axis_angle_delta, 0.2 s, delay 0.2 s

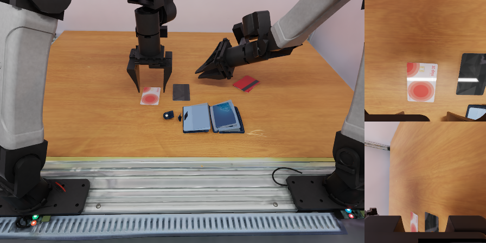R 374 -49 53, 42 77 -49, -1 -53 -85, 17. L 302 96 52, -1 0 -100, 0 -100 0, 68. Camera -196 31 425, 70 -3 -71, -3 -100 2

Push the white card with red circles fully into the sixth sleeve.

right position: -1.1 -0.5 0.0; rotation: 0.62 0.78 -0.01 2.5; gripper: 1.7
left position: 0.0 0.0 0.0; rotation: -0.51 -0.86 -0.01 0.1; gripper: 6.8
